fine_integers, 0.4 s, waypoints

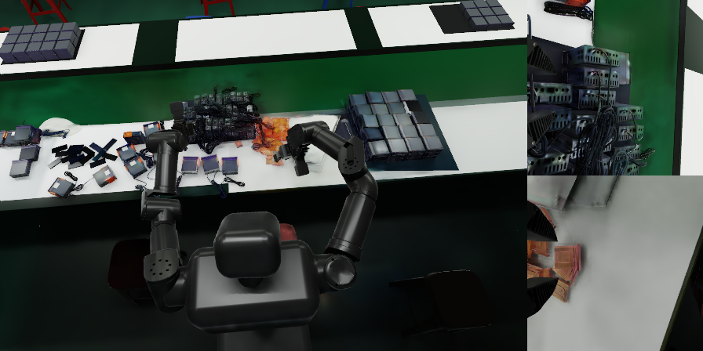R 587 -149 44, 28 25 -92, -29 94 17, 38. L 771 274 110, 75 5 -66, 7 -100 0, 39. Camera -140 -38 1232, 48 -2 -88, -8 -100 -2
58750,-14894,4350,-3705,27764,3107,3784,77071,27412,10993,-28416,-1005,-12776,3890

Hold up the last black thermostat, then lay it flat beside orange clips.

58814,-14925,3445,-3712,27878,3039,3847,77648,27468,9724,-28386,-924,-12692,3877
